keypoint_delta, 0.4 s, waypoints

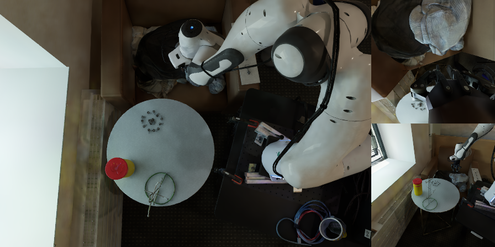R 25 1029 411, 1 100 -3, 94 -2 -33, 31. Camera 1011, 0 99 15, 100 0 0

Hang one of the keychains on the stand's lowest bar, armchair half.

R625484617504500520490502493
